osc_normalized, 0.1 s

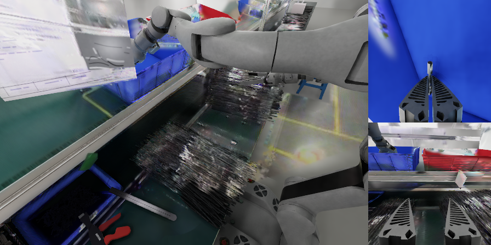R 357 -262 384, 94 0 -35, 0 -100 1, 119. L 862 134 465, 72 20 -66, -69 24 -68, 7. Base. Camera 150 665 818, 42 -64 -64, -84 -55 0

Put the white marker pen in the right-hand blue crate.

[0.000, 0.000, 0.000, 0.000, 0.000, 0.000, -0.98, 0.000, 0.000, 0.000, 0.000, 0.000, 0.000, 0.56, 0.000, 0.000, 0.000]
